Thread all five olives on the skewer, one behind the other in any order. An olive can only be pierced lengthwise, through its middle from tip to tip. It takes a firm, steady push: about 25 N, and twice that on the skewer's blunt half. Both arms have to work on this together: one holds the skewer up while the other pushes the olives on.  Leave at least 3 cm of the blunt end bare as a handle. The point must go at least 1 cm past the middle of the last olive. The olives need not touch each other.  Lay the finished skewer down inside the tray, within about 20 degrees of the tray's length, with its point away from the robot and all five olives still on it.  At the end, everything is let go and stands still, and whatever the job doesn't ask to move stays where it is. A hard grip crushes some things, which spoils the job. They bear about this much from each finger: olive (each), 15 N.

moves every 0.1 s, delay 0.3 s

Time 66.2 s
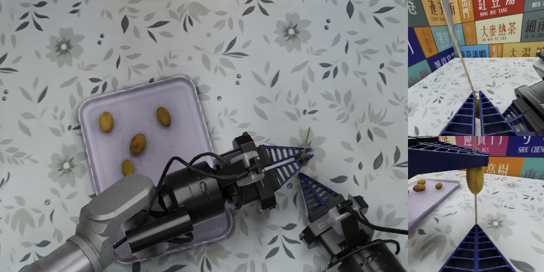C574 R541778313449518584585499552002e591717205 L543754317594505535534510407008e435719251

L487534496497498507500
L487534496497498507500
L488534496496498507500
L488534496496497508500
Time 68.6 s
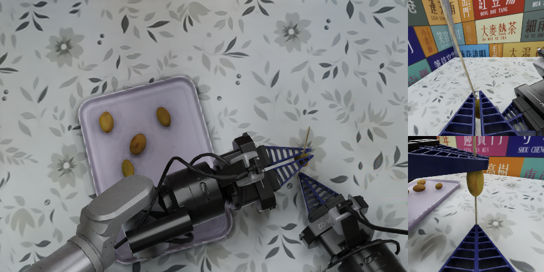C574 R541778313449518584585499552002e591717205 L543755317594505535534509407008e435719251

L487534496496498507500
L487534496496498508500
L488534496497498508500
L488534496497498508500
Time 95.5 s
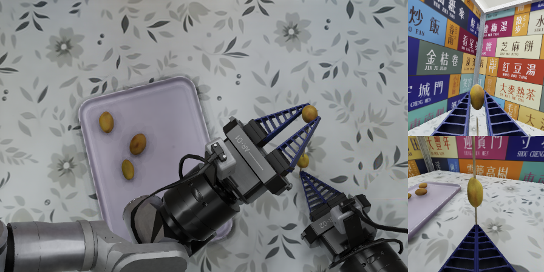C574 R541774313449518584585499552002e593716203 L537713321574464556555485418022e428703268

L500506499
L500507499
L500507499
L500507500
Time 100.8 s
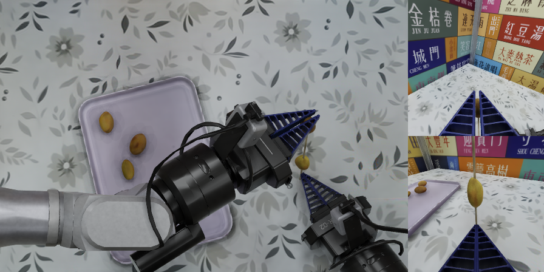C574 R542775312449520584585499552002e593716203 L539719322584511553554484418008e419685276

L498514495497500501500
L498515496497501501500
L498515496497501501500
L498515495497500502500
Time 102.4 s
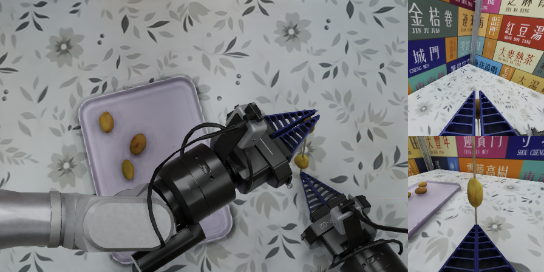C574 R541775312449519584585499552002e593716203 L540720322584510553554484418008e419686276

R501504500 L498519494496500502500
R500505500 L498520494497501502500
R501506500 L497521494497501502500
R501506500 L497521494496500502500
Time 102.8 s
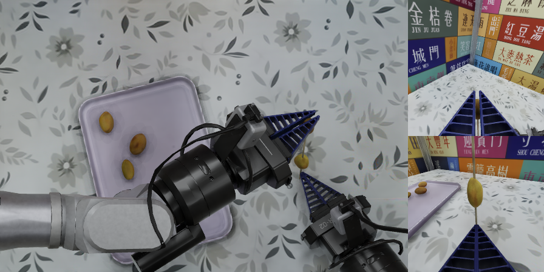C574 R541775312449519584585499552002e593716203 L540721322584510553554483418008e420687275

R501505500 L498520494497500502500
R501505500 L498520494497501502500
R501505500 L498521494497501502500
R501504500 L498520494496501502500
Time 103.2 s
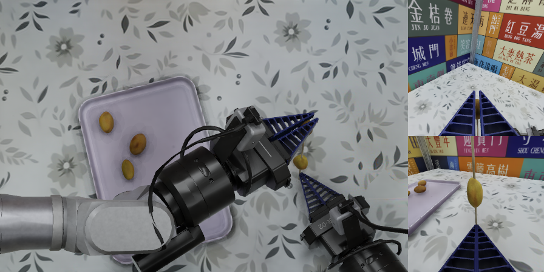C574 R541776313449519584585500552002e592717204 L540723322584510553554483418008e420689274

R501502500 L498518494496501502500
R504511495497501498499 L498508497
R506516492496501498499 L499505499e499505496
R506516492496501498499 L500506498
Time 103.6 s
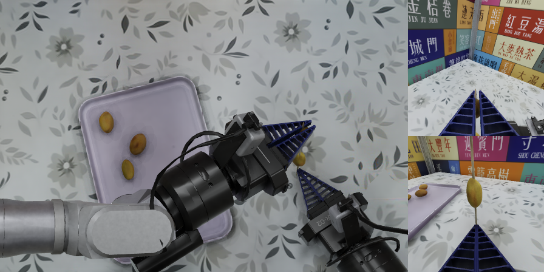C574 R540774314448515584585499553002e591717205 L539729321584513552554482418008e420691273

R506515493496501498499 L499506498
R504512494497500498499 L499504499499500501500
R503510495497500498499 L500504499
R503507497 L500503499
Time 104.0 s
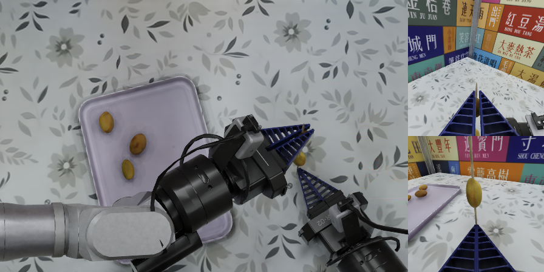C574 R540775314448516584585500553002e591717205 L539730320584513552554482418008e420692272

R501504498 L500502499
R501502498
R500501499 L501500500
hold
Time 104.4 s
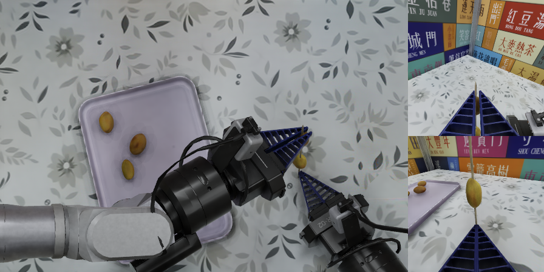C574 R541777313449518584585500552002e592717204 L539733320584515552554482418008e420693272

L501499500
L501499500
L501500500
hold
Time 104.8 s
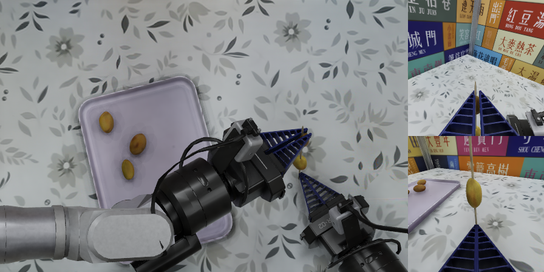C574 R541777313449519584585500552002e592717204 L539733319584515552554481418008e420693272

L500501500
hold
L500502499
L500502499
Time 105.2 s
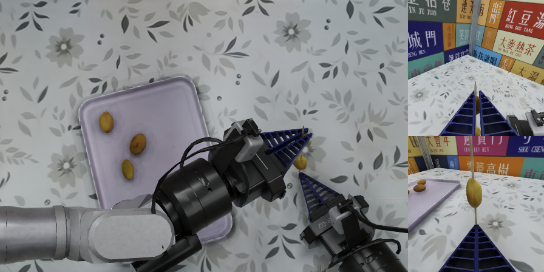C574 R541777313449519584585500552002e592717204 L539733319584514552554482418008e420693272

L500502500
L500502500
L500503500
L500500501
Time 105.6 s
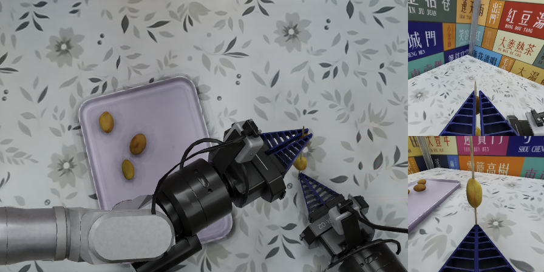C574 R541777313449519584585500552002e592717204 L539733319584514552554482418008e420694271

L500498501
L500497502501500500500
L500498501e499504497
hold
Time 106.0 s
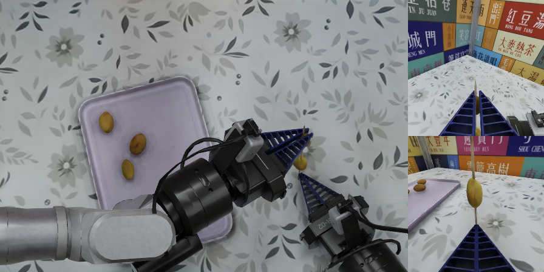C574 R541778313449519584585500552002e592717204 L539734319584514552554481418008e420694271

hold
hold
L500503501
L501507501
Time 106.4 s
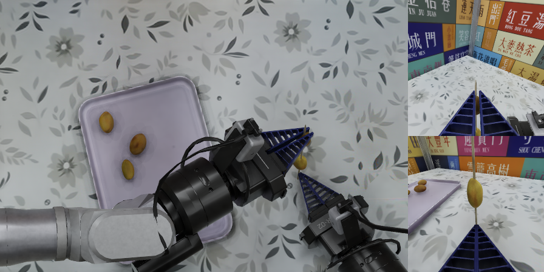C574 R541777313448519584585500553002e592717204 L539733320584514552554482418008e420695271

L501510500500499499500
L501512499
L500515498
L499519497499500501500
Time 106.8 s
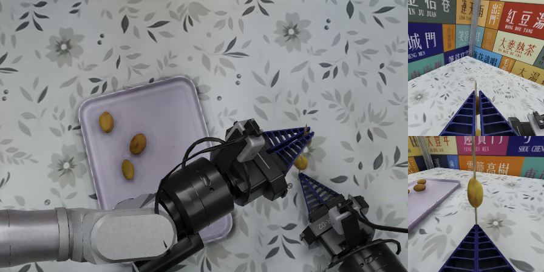C574 R541778313449520584585500552002e592717204 L540734320584512552554483418008e421696270

L499522496
L498525495
L498528494497500502500
L497531492497501503500e503515487
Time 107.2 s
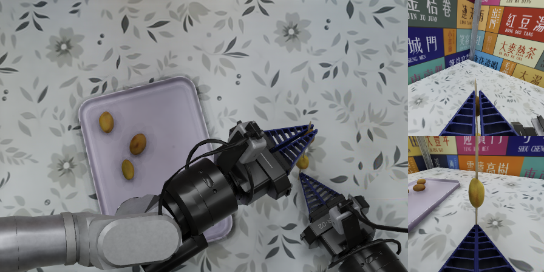C574 R541778313449520584585499552002e592717204 L541734321584508554554484418008e423700268

L496535491496501503500
L496536491495501504500
L499515497
L500509497
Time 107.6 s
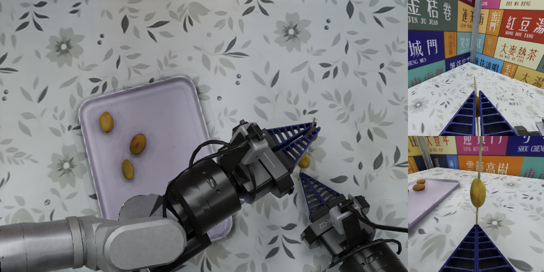C574 R542778313449520584585500552002e592717204 L542738321584507554554484418008e424704266

L499512496498500501500
L499515494
L499513495
L499514495498501502500
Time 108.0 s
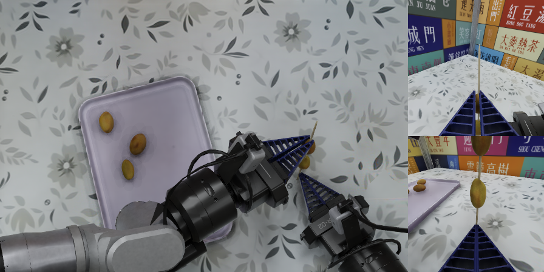C574 R541777313449519584585500552002e592717204 L541745319584510553554483418008e425706263

L498517493498501502500
L498518492498501502500
L498518493497501503500
L498519493497501503500
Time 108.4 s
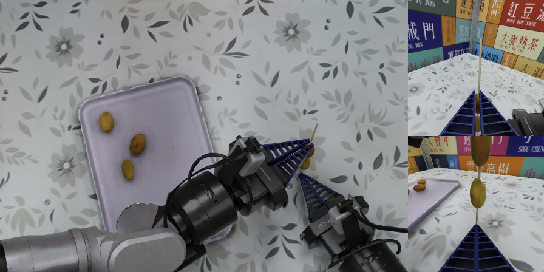C574 R541777313449519584585500552002e592717204 L541746319584510553554483418008e426707263

L497521492497501503500
L496523491497501504500
L496525490497502504500
L496525489496502504500
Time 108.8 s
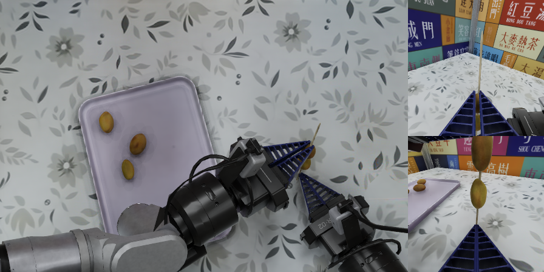C574 R541778313449520584585499552002e592717204 L542748318584510553554482418008e427708262

L495525490496501505500
L495524489496501505500
L500500500500500500500
hold
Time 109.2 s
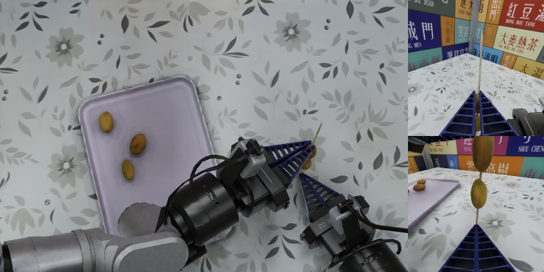C574 R541778313449520584585499552002e592717204 L542748318584509553554482418008e427708262

L499503499
L499504499
L499504499
L497508499505500506500
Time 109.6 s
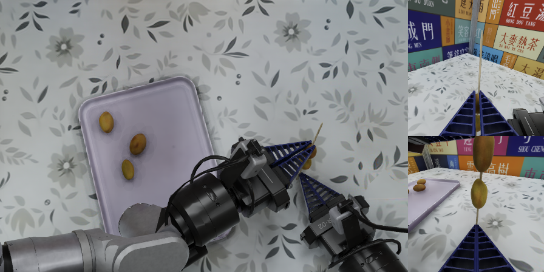C574 R541777313449519584585499552002e592717204 L542748318584509553554483418008e427708262

L496512499511501511500
L496514497512502512500
L495517495512502512500
L495520493505502509500
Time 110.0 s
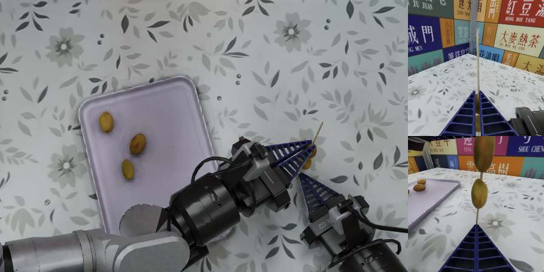C574 R541777313449519584585500552002e592717204 L542748319584509554554488417008e427708262

L494523491498501506500
L494526490496501505500
L494529488495502505500
L493530487495502505500
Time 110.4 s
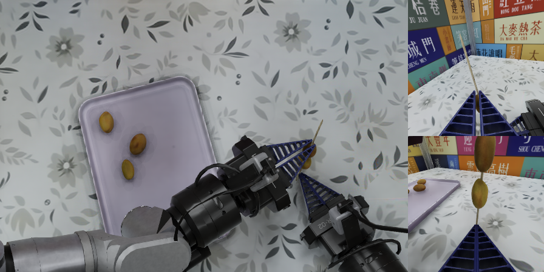C574 R541778313449519584585500552002e592717204 L542748319584509554553510416007e428709262

L493532486495502505500
L493533486495502506500
L493534486494502506500
L492535485494502506500
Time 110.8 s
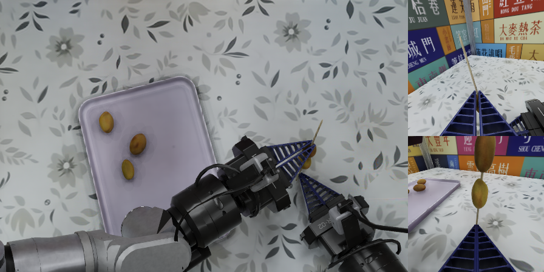C574 R541778313449520584585500552002e592717204 L543748319584508554553510416006e428709262

L492536484494502506500
L492536484494502507500
L492537484494502507500
L492537484493502506500
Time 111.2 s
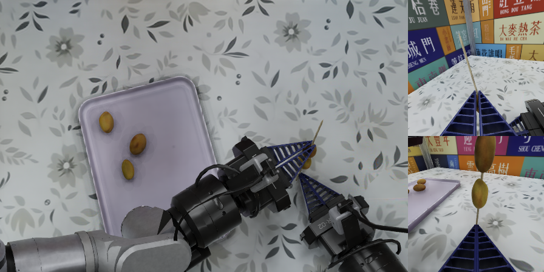C574 R541778313449520584585500552002e592717204 L543748319584508554553510416006e428709262

L492537484493502506500
L491537484494502507500
L491536484494502507500
L491536484494502507500
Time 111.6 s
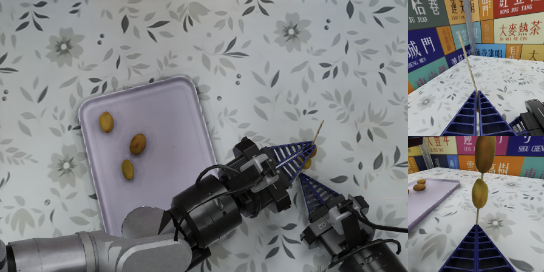C574 R541778313449520584585500552002e592717204 L543748319584508554553509416006e428709262

L491536484494502506500
L491536484493502506500
L491537485494502507500
L492537485494502507500
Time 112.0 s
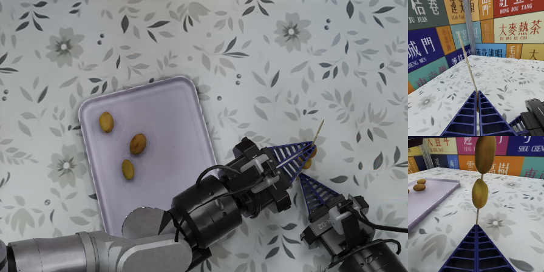C574 R541778313449520584585500552002e592717204 L543748318584508554553510416005e428709262

L492537485494502506500
L491537484494502506500
L491537484494502507500
L491537484494502507500
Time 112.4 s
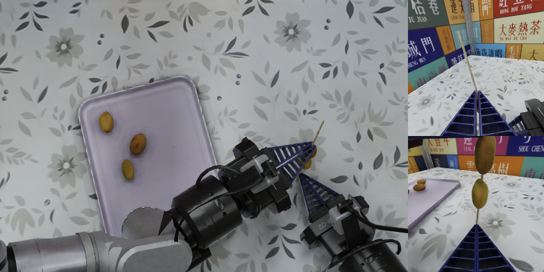C574 R541778313449520584585499552002e592717204 L543748318584508554553510416005e428709262

L491537484493502507500
L491537484493502507500
L491537484493502507500
L491536484494502507500
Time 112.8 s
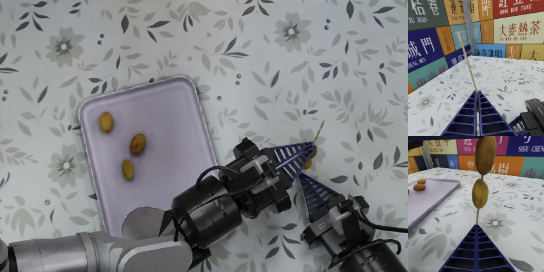C574 R541778313449520584585499552002e592717204 L543748318584508554553510416005e429709262

L491536484494502506500
L491536484493502506500
L491536485494502507500
L491536485494502507500
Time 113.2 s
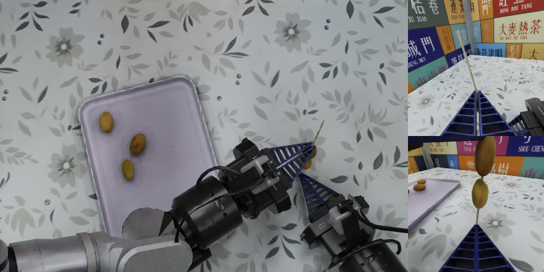C574 R541778313449520584585499552002e592717204 L543749318584508554553510416005e429709262

L491536485494502506500
L491536485494502506500
L491536485494502507500
L491536485494502507500
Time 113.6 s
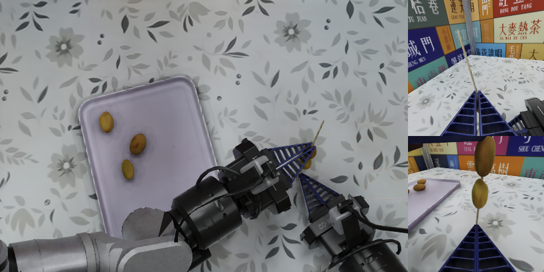C574 R541778313449520584585499552002e592717204 L543749318584508554553510416005e429709262

L491536485493502507500
L491536485493502507500
L491536485494502507500
L491536485494502506500
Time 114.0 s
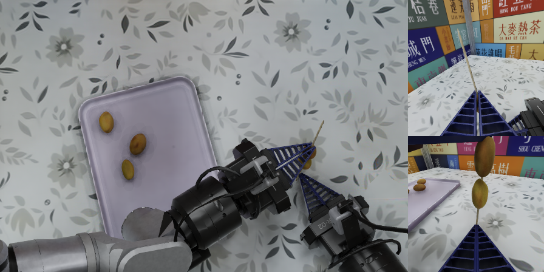C574 R541778313449520584585499552002e592717204 L543749318584508554553510416005e429709262

L491536485494502506500
L491536485494502507500
L491536485494502507500
L491536485494502507500
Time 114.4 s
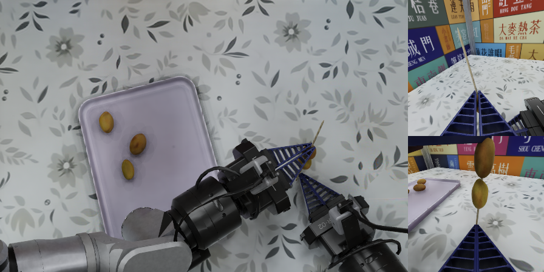C574 R541778313449520584585499552002e592717204 L543749318584508554553509416005e429709262

L491536485494502506500
L491536485494502506500
L491536485494502507500
L492536485494502507500
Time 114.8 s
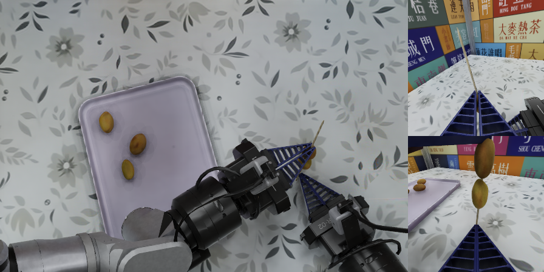C574 R541778313449520584585499552002e592717204 L543749318584508554553510416005e429709262

L492536485494502507500
L491536485494502507500
L491536484494502507500
L491536484494502507500
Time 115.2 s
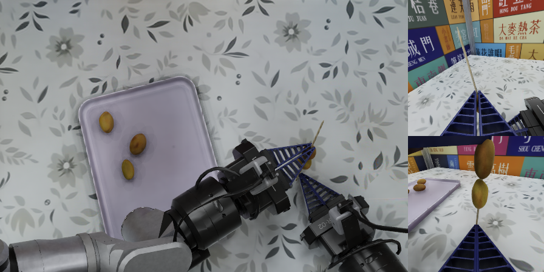C574 R541778313449520584585500552002e592717204 L543750318584508554553510416005e429709262

L491536484493502506500
L492536484493502506500
L492536485494502507500
L491536485494502507500
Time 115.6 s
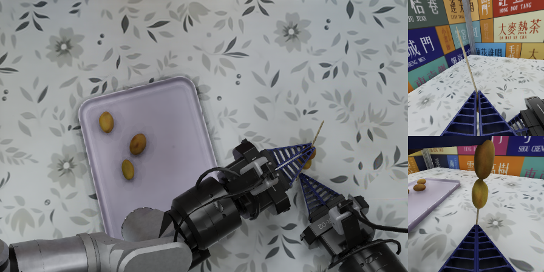C574 R541778313449520584585500552002e592717204 L543750318584508554553510416005e429709262

L491536484494502507500
L491536484494502507500
L491536484494502506500
L491536484493502506500
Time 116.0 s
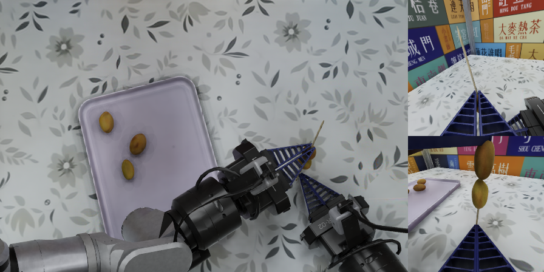C574 R541778313449520584585500552002e592717204 L543750318584508554553510416005e429709262

L492537485494502507500
L492536484494502507500
L491536484494502507500
L491536484493502507500
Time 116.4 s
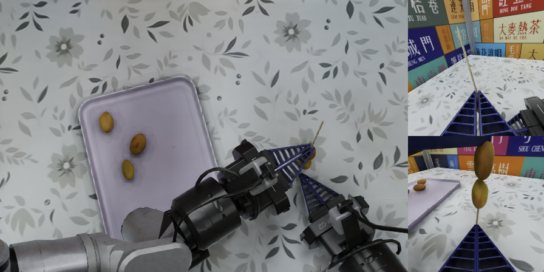C574 R541778313449520584585500552002e592717204 L543750318584508554553510416005e429709262

L491537484493502507500
L491536484494502506500
L491536484494502506500
L491536485494502507500
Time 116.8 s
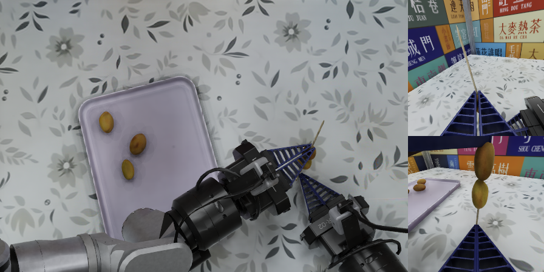C574 R541778313449520584585500552002e592717204 L543750318584508554553510416005e429710262

L492536485494502507500
L492536484494502507500
L491536484493502507500
L491536484493502506500
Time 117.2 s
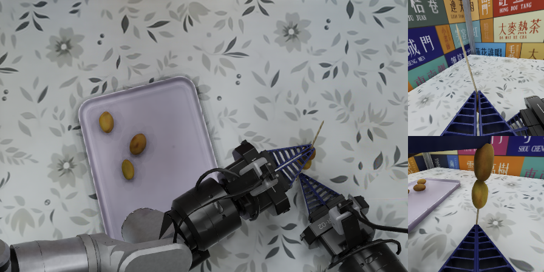C574 R541778313449520584585500552002e592717204 L543750318584508554553510416005e429710262

L491536484494502506500
L493527489496502506500
L494519494497501504500
L494520494496501504500
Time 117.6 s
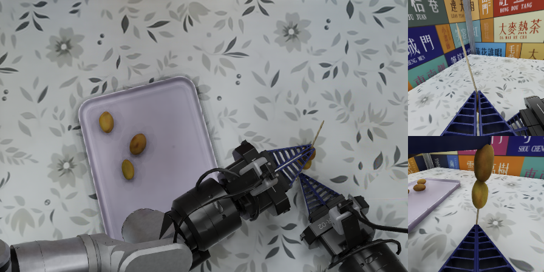C574 R541778313449520584585500552002e592717204 L543751318584508554553509416005e429710262

L494521493496501505500
L494521493496501505500
L493521493496501504500
L493521492497501504500
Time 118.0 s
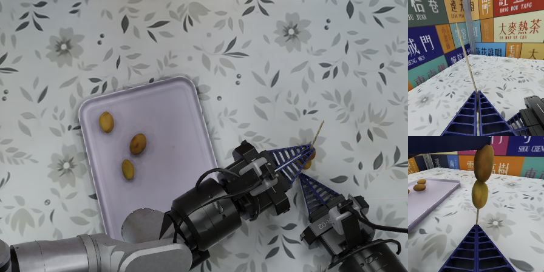C574 R541778313449520584585500552002e592717204 L543751318584508554553509416005e429710262

L493521492497501504500
L494521493497501504500
L494521493497501504500
L494513497498500503500
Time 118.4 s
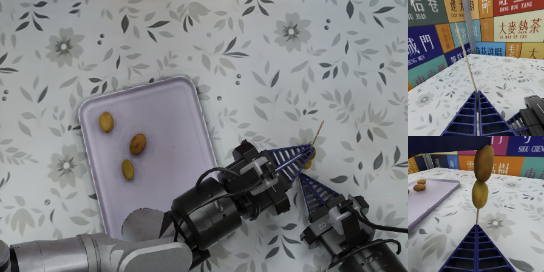C574 R541778313449519584585500552002e592717204 L543751318584509554553509416005e429710262

L495506501499499502500
R500497500 L496497503499499501500
R501494500 L497489504500499500500
R502493499 L489488497500500500514
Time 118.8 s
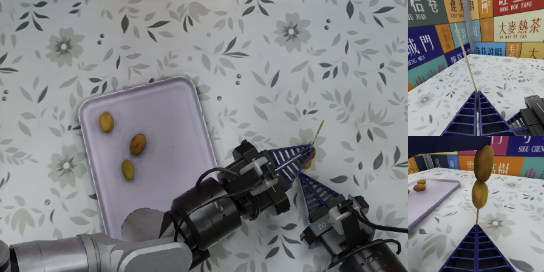C574 R541777313449519584585500552002e592717204 L543751318584509554553510416006e429709262

R503496497 L481491489500500501513
R504501497 L475497492496495502526
R504504497 L472499499492490502520
R505506498 L473501503491486502511
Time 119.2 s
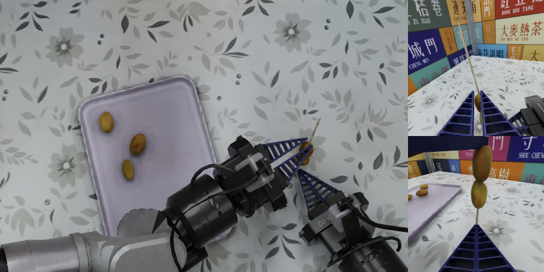C574 R540773313448518583585499553002e593716204 L539746318583509555554510416015e425708261

R506507498 L477502503490485503500
R506508497 L480502502490485503500
R506508497 L481498504491485502500e499501498
R505507497 L480500504490485501500e501504496
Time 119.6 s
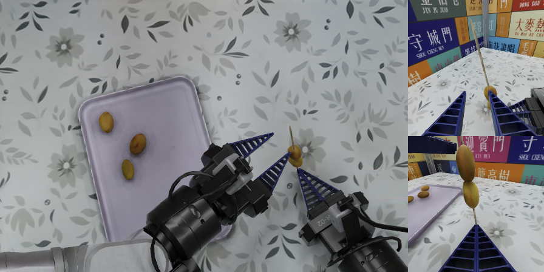C574 R540772313448517583585499553002e594716203 L528746318573519566567503426037e418706259

R503506498 L480500504489485501500
R502504499 L480501504489485502500
R501502499 L481500505490485501500
L480500506489486501500
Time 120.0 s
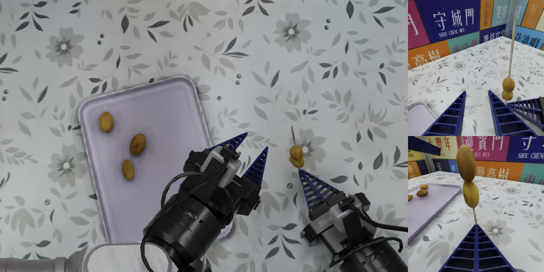C574 R541773313448518584585499553002e594715203 L519748320555533577582496443037e418706259

L479501506489486501500
L478500508489486501500e506503502
L477503507488487501500
L475503507487487501500
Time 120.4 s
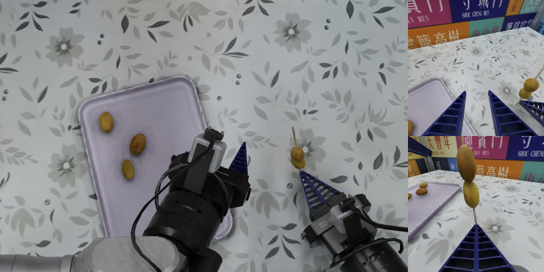C574 R541774313448519584585499553002e594715203 L510750322536548580593490464037e420706260

L475503507487487502500
L475503509487488502500
L473505510486488502500
L470506511485489503500
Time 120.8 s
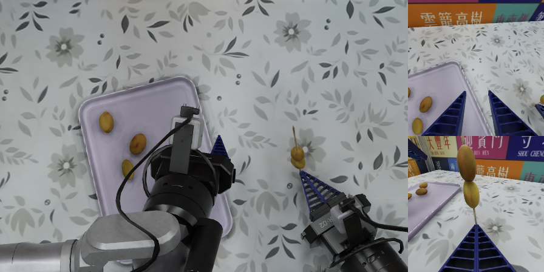C574 R541774313448519584585499553002e594715203 L500753324520564574598488485037e422706262

L469506511485490503500e502494507
L467507512485491504500e502493508
L468509510484491504500
L467509512486492504500
